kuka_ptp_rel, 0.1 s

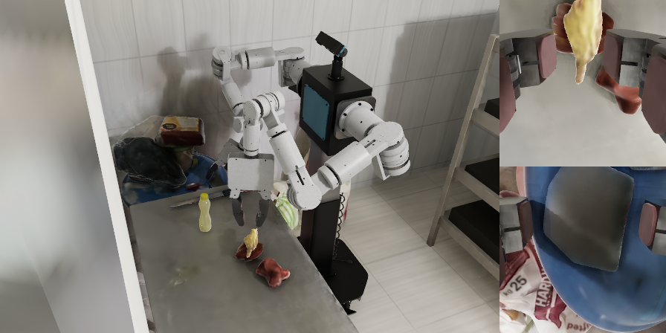R joints -3 85 -30 -100 62 83 51, 429 -347 -155, 37 -31 -88, 68 -55 48, 101. L joints -156 -83 127 -99 -61 140 47, 498 340 160, 3 2 -100, -91 42 -1, 53. Camera 909 1477 1232, -28 -78 -56, -94 34 0

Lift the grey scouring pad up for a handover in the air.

R: PTP_REL {A1 0.20, A2 0.50, A3 -0.58, A4 -0.14, A5 0.00, A6 -0.24, A7 1.35}
L: GRIP(52.6)
